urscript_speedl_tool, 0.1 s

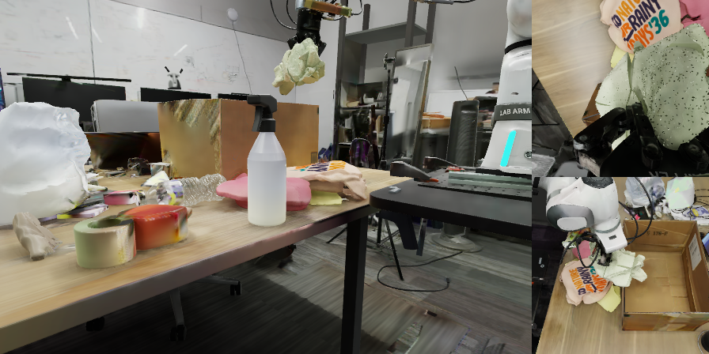R 128 -165 1035, -5 100 3, -91 -3 -42, 12. Camera 199, 0 18 98, 100 0 0

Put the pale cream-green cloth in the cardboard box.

speedl(in_tool([-0.141, 0.044, 0.003, -0.02, -0.03, -0.28]), a=5)
rq_move(254)
